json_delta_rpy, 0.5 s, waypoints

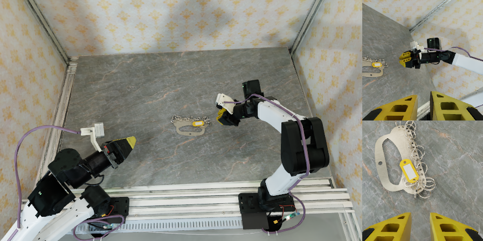R 333 -159 82, 25 64 -73, 93 -36 1, 16. L 133 147 311, 63 -76 -14, -40 -48 79, 11. Camera -170 -3 975, 48 0 -88, -3 -100 -2

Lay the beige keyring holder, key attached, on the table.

{"right": {"position": {"x": -10.3, "y": -6.1, "z": 41.6}, "rotation": {"roll": 1.2, "pitch": 1.0, "yaw": 1.5}, "grip": 0.18}, "left": {"rotation": {"roll": -0.1, "pitch": 0.0, "yaw": 0.0}, "grip": 0.12}}
